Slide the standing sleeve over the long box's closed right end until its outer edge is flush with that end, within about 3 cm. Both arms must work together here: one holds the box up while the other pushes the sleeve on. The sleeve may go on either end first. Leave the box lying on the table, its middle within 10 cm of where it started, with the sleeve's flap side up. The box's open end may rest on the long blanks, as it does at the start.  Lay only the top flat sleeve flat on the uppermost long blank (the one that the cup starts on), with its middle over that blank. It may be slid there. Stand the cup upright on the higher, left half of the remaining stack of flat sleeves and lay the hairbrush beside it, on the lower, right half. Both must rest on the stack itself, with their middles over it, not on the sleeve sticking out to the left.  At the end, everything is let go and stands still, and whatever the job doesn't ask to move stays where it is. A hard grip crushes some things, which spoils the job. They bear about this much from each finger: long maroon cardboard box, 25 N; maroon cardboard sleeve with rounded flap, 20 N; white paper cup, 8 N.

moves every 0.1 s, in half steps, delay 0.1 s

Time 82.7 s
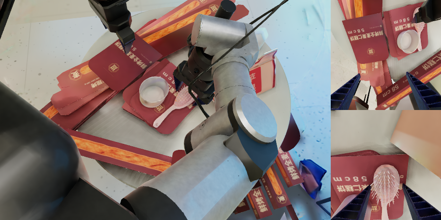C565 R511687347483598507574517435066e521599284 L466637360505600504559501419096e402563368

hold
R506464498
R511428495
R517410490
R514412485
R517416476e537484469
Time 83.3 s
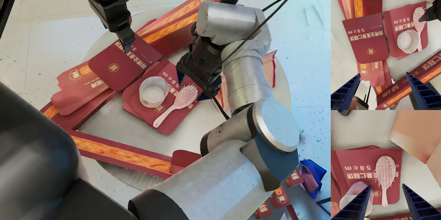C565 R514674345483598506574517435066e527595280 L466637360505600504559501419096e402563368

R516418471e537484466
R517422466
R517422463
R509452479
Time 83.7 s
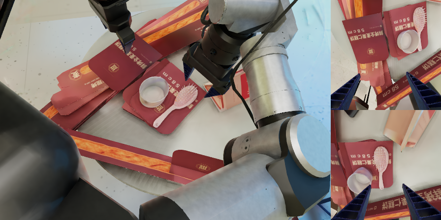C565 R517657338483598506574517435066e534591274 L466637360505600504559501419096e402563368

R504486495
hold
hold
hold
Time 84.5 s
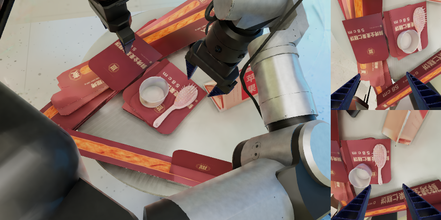C565 R518653337483598507574518435066e537589272 L466637360505600504559501419096e402563368

hold
hold
hold
hold
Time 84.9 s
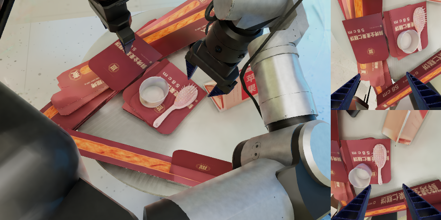C565 R518653337483598507574518435066e537589272 L466637360505600504559501419096e402563368

hold
hold
hold
hold
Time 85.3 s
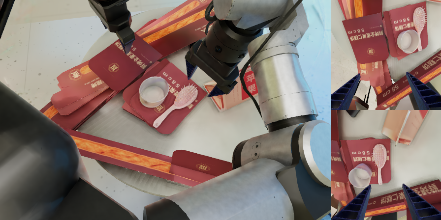C565 R518653337483598507574518435066e537589272 L466637360505600504559501419096e402563368

done
